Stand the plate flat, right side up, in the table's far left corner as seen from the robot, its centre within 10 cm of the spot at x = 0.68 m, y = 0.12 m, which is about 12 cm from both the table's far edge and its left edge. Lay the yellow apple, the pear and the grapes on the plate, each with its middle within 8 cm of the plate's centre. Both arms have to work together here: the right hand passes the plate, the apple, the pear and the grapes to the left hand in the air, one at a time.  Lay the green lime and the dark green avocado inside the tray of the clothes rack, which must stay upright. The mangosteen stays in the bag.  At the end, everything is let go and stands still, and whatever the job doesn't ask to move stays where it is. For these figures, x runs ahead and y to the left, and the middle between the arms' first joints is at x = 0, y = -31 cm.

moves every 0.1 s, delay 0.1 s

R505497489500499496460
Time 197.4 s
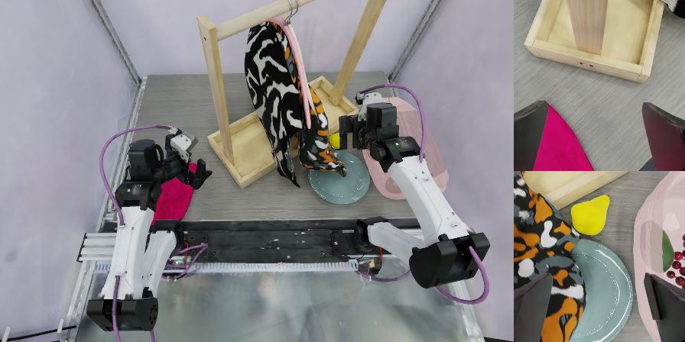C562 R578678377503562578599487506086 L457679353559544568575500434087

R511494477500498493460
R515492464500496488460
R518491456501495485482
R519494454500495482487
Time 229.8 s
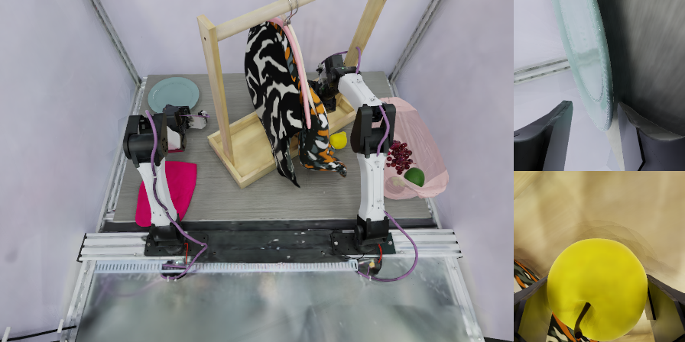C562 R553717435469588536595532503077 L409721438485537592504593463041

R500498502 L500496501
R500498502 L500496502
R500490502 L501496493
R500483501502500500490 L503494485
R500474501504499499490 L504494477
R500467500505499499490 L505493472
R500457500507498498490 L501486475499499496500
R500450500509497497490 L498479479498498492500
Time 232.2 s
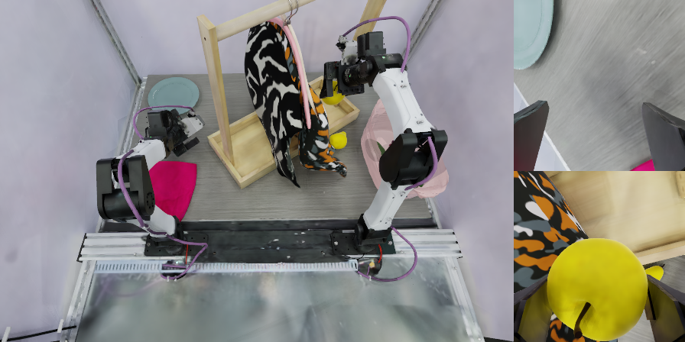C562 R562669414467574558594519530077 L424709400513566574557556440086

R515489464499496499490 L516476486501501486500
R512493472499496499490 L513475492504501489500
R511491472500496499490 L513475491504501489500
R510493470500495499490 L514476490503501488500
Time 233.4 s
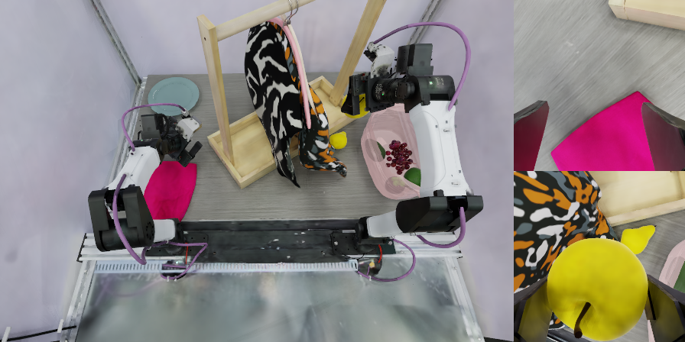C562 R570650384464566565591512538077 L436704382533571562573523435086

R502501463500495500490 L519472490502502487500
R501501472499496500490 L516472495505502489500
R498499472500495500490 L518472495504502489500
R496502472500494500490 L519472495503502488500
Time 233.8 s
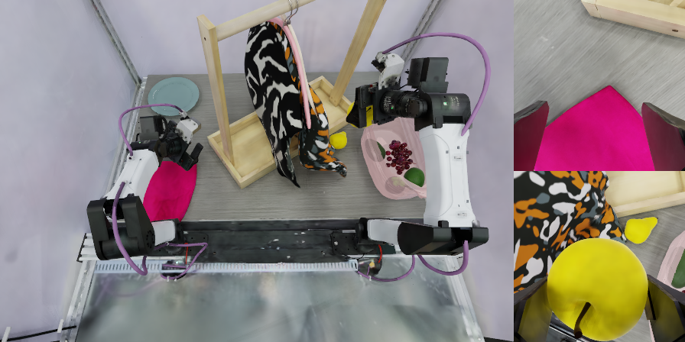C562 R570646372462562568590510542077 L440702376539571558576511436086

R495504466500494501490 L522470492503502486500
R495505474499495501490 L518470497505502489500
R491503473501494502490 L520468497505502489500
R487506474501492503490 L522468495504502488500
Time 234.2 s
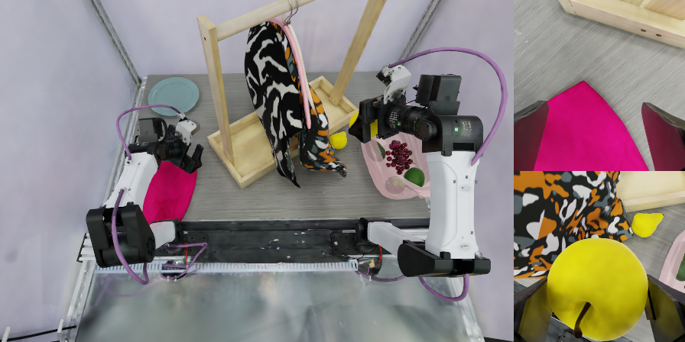C562 R568642360459557571589507546077 L444700370545571554578498438086

R483509470501490503490 L525467492503503486500
R485507478500491503490 L521468497505503489500
R480506478501489504490 L522467496505503488500
R476509479501487505490 L524467494504503487500
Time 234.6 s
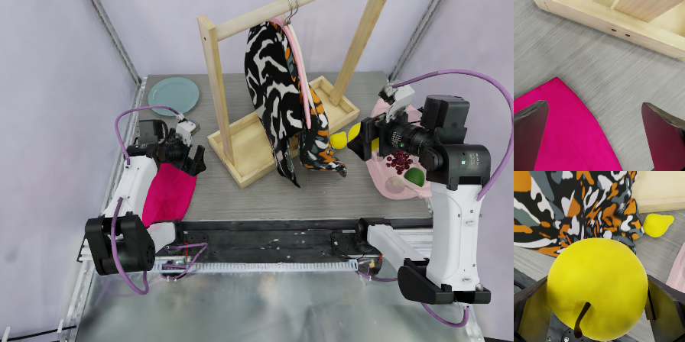C562 R565641349453551572585505552077 L449697365551569550578486439086

R472513478500485505490 L526466491503503486500
R467509478503483507490 L529464487501503484500
R465505481505482509490 L532462483499503482500
R472504492503487508490 L527466488501503484500
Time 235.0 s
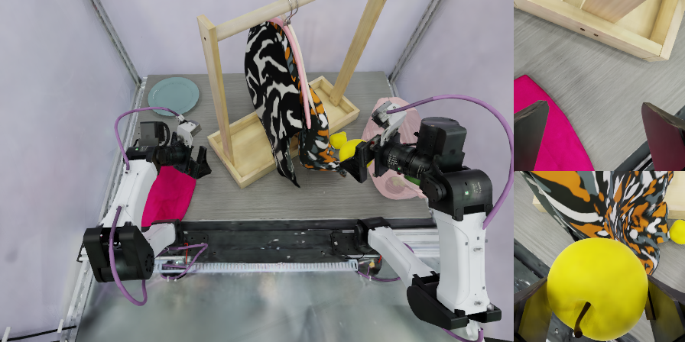C562 R556646337437546563573506568077 L455693359559566546577471442086

R471503496504487509490 L529465485500503483500
R468502497505486509490 L531464482499503481500
R461506496507483510490 L534461477496504479500
R458504498509482511490 L535460474495504478500
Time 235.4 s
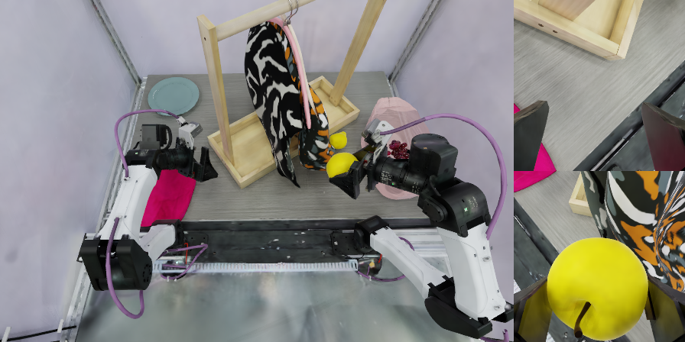C562 R547649329422538549556508582077 L463688351568561540572455447086

R455502504511484513490 L534461472493505478500
R453501508512486514490 L534461471492505477500
R449500508514486515490 L532461471492505477500
R448497508515487516490 L530462471492505478500
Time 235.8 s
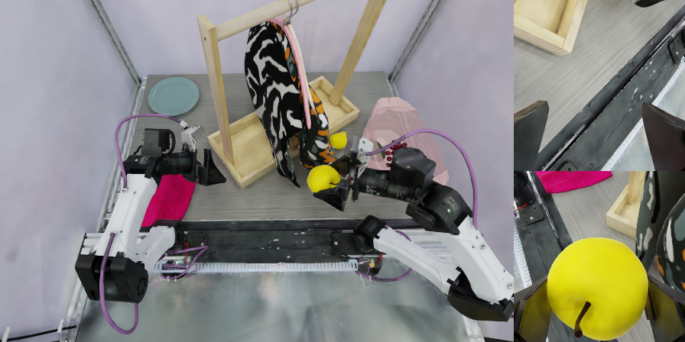C562 R535655325409526533535505593077 L471681342579552532561436454086

R460492511512493513490 L522470479495505483500
R460491510513493514490 L520473479494505483500
R457492508514492515490 L520473478493506482500
R462498508511493511490 L517477481496506485500
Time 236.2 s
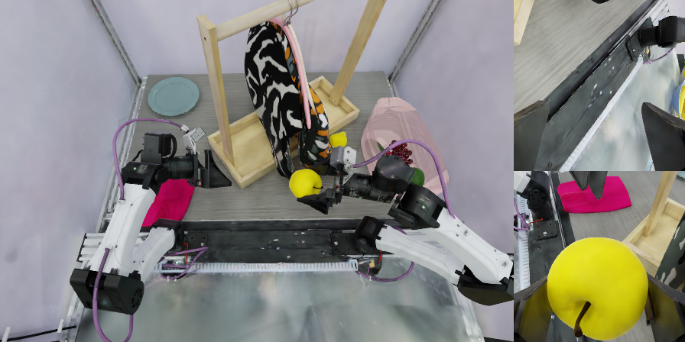C562 R525655323403511523523498597077 L477675335586545525551422463086

R460502506511493511490 L519473480496507484500
R460499505513493512490 L518469480497507483500
R466499504512494511490 L516473485499506485500
R468501503512495510490 L515472485499506485500
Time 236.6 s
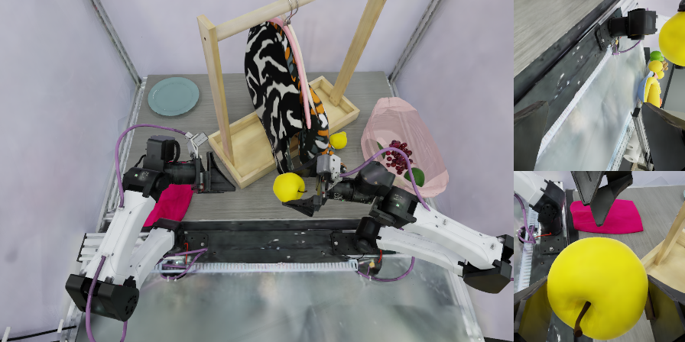C562 R515660322401503513513493599077 L481671328591537517541413473086

R472497504512496511490 L514473487499506486500
R473498501512495510490 L515474486499507486500
R478499502509497508490 L512477490502506488500
R481499502508497507490 L511477492504506489500
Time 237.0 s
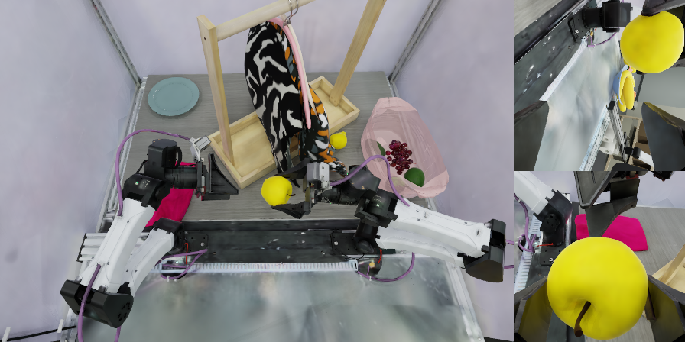C562 R508661321400495508508486599077 L484667323595530512532407481086

R484499500508497507490 L511478495505505490500
R485501500507497506490 L511480495506506491500
R485504499506497504490 L510482495506505491500
R486505500506497504490 L509482496507504491500
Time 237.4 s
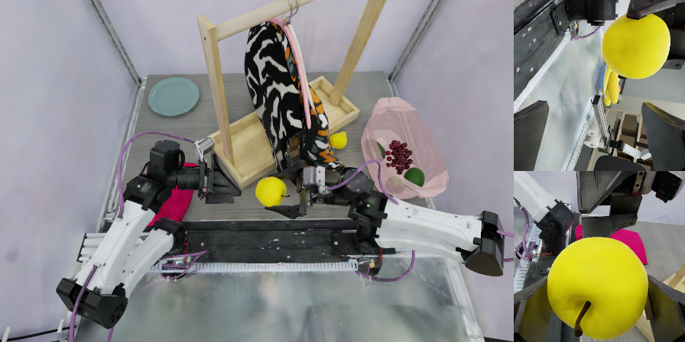C562 R505661320401489504506482598076 L487665321596527507527405487086

R486505499506498504490 L509482496507504492500
R487507499506498503490 L509482497508504492500
R489505500504498502490 L507484499510503493500
R492503503503500502490 L504486502511501494500
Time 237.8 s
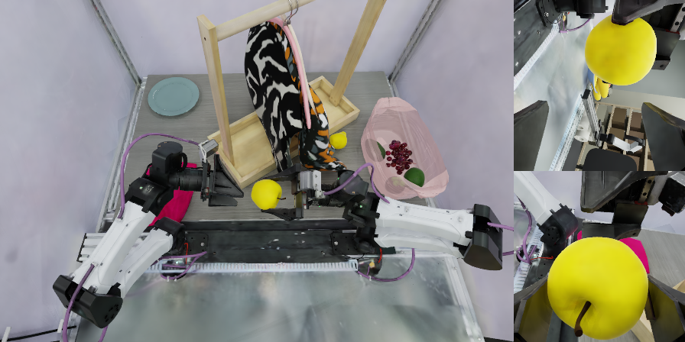C562 R503661319401486500503478598076 L489663319597524503524403490086

R494504504 L503488504512500494500
R495505504 L502489504512500495500
R495506504 L502489504512501495500
R495508504 L502490504512501495500
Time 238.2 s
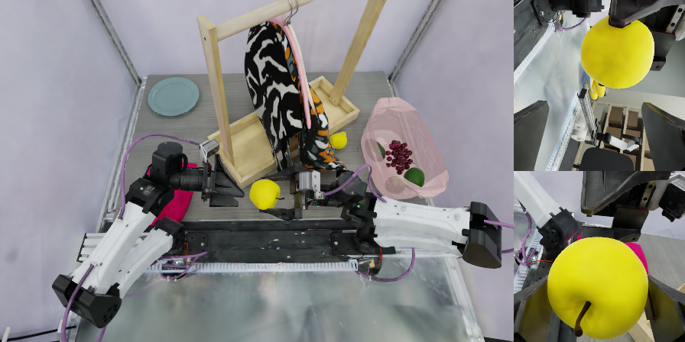C562 R502661319401484500504477597076 L489663319597523503523403491086

R496507504 L502490503512501496500
R497506503 L502492503511501496500
R499502502 L501494502508501497500
L501496502506500498500
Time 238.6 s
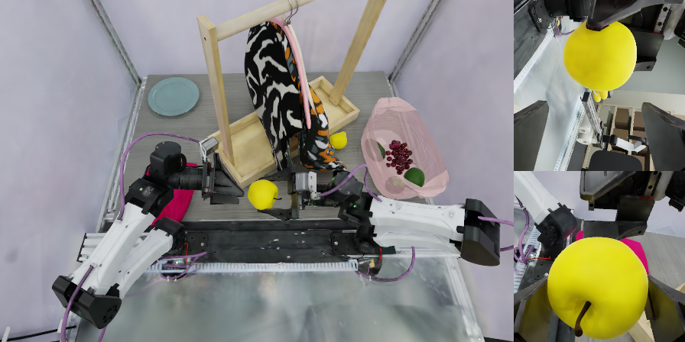C562 R501663320401487500503477597076 L490660319598519505520403483086

R501498501
R501498501
hold
L500502500
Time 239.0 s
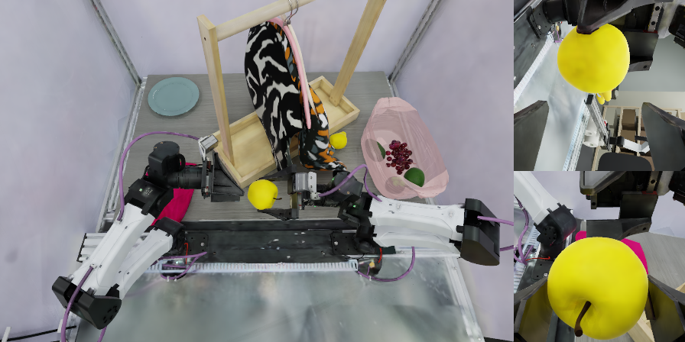C562 R501663320401486500504477597076 L490660320598518505518404479086

hold
hold
hold
hold
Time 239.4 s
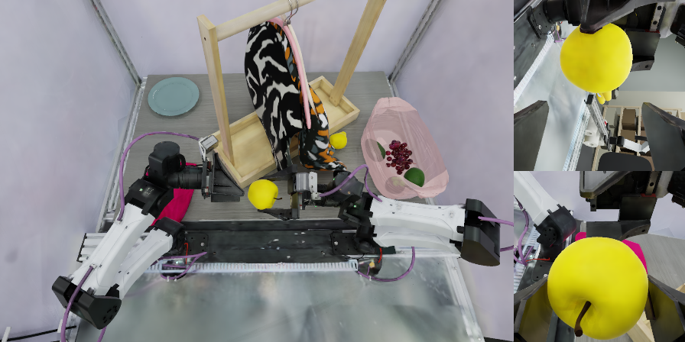C562 R501663320401485500504476597076 L490660320598518505519404479086

hold
L506501499499501501500
L512502498
L523503499
L528503504499500500500
L525501508
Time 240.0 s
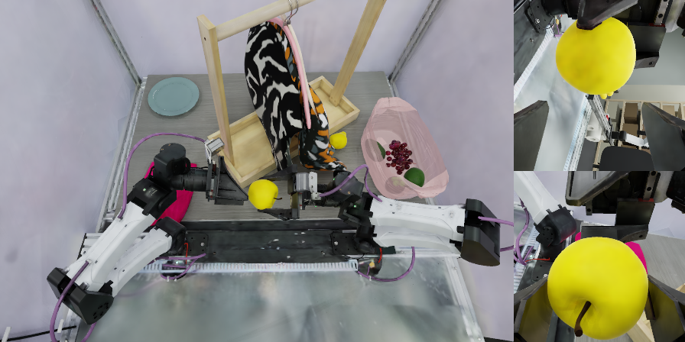C562 R501663320401485500504476597076 L495662316598520499519404478086

L523498512500495499500
L520496512501495498500
L519495509501496497500
L517497508500496498500
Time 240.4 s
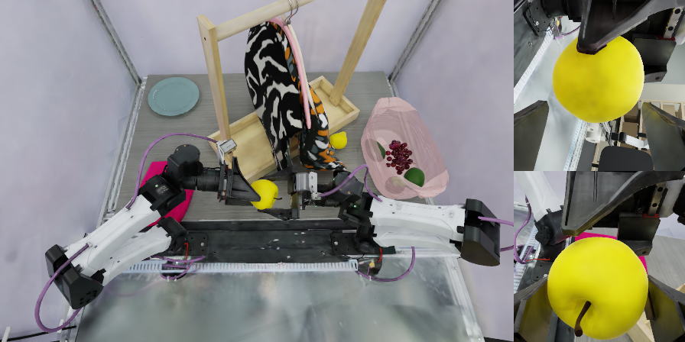C562 R501663320401485500504476597076 L501663317598521500520404479086

L514497508500496498500
L513496507500497498500
L512495507500497497500
L512496506500497498500
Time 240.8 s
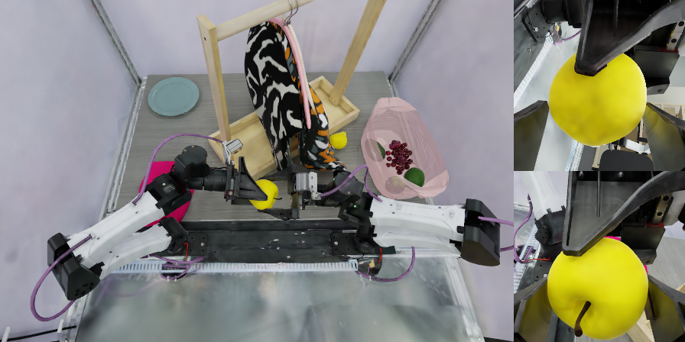C562 R501663320401486500504477597076 L505664318598521501521404479086

L511496505500498498500
L507495504500498498500
L505494505500498497500
L503493504500498497500
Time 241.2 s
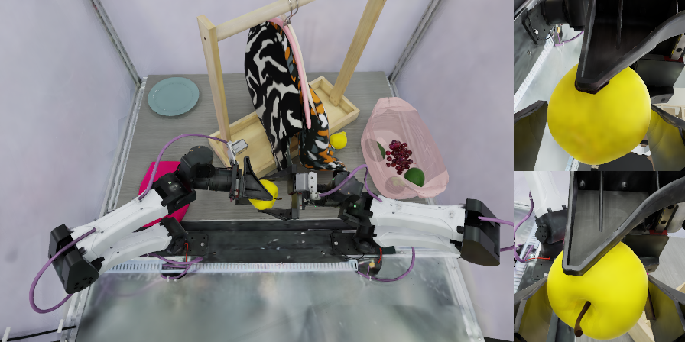C562 R501663320401486500503477597076 L507665319598522501521404480086

L502493503500499497500
L502494502
L502495502
L501496502
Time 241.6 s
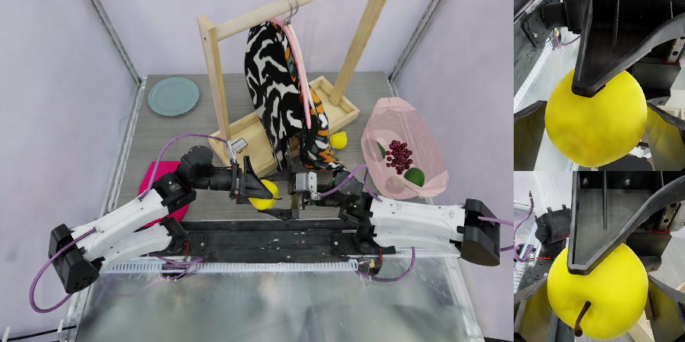C562 R501663320401486500503477597076 L507664319598520502520404480086

L501497502
hold
hold
hold
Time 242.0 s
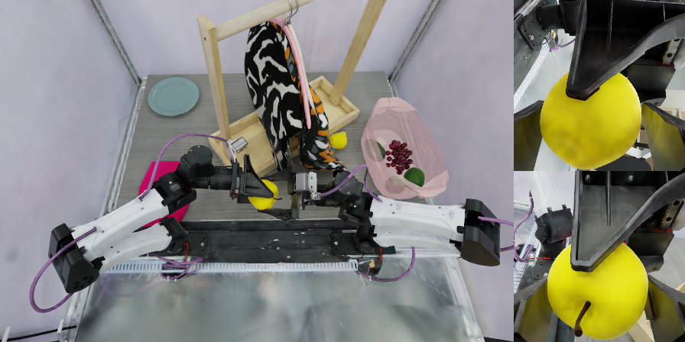C562 R501663320401486500503477597076 L508663320598519503519404480086

hold
hold
L500500499500500500460
L500500499500500500460
L500499499501500500460
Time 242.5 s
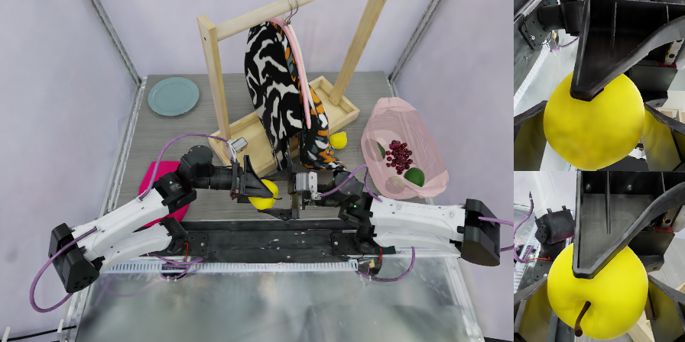C562 R501663320401486500504477597076 L508663320598519503520404480076

L499499500501500500460
L499499500500500500460
hold
hold
R500500500500500500514
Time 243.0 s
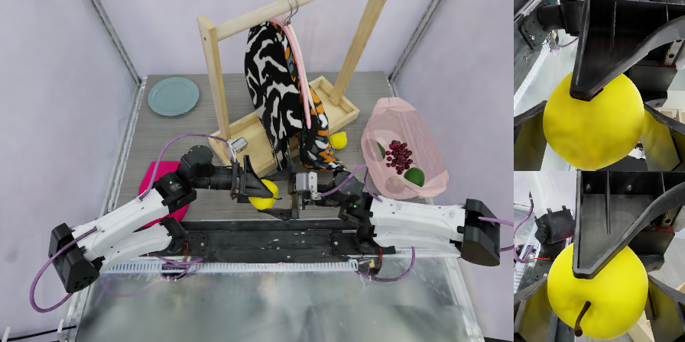C562 R501663320401486500504477597076 L508663320598519503520404480076

R500500500500500500511
R500500500500500500510
hold
hold
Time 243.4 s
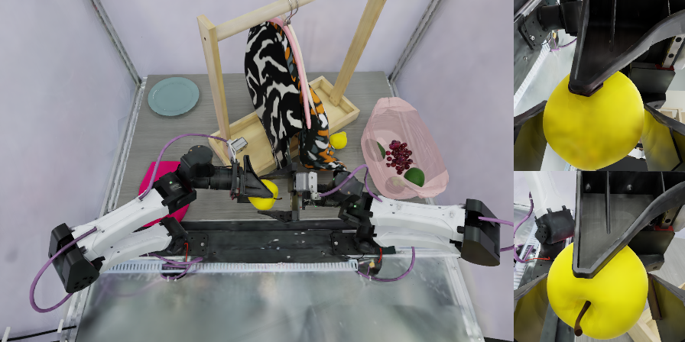C562 R501663320401486500504477597086 L507663320598519503519404480076

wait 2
R511502500 L488498499
R522504500 L476495499
R532505500499500498500 L465497507502496502490
R535511498497500495500 L459501511504494505490
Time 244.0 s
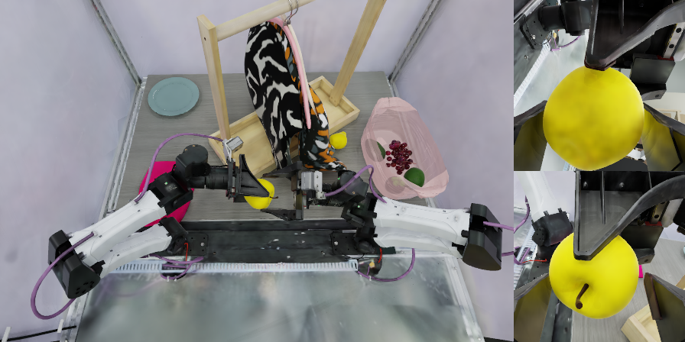C562 R507659321402481503508474596086 L502662321598518506519404480076

R528518496495498492500 L465506511503495507490
R522524496491499487500 L468510515503494509490
R519527498488500484500 L470513519504493510490
R516525499487501483500 L473514519504493510490
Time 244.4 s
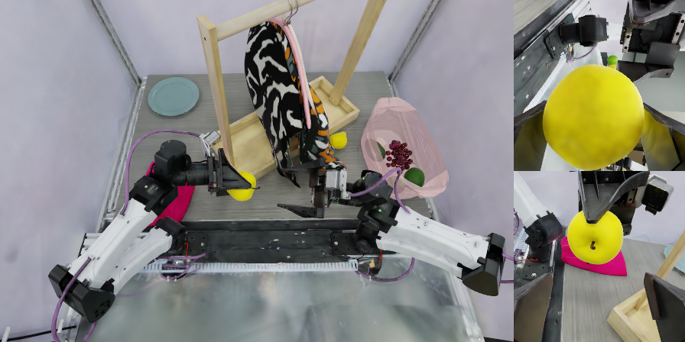C562 R516659322402483507511474596086 L491663328595524519528406479076

R518512499488503485500 L473513522504492510490
R519504499489504486500 L474513524504492511490
R519503499489504487500 L475513524504492510490
R522504501489506486500 L473513526505491510490
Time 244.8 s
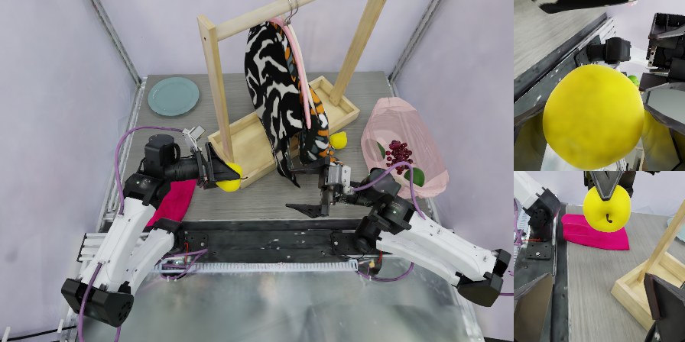C562 R522658323401494514515480597086 L482666337589532534540411480076

R523506501488507485500 L473512526505492511490
R524505500488506485500 L472510528506492511490
R524504499489507485500 L471509530506492511490
R525505500489508485500 L470511531505492511490
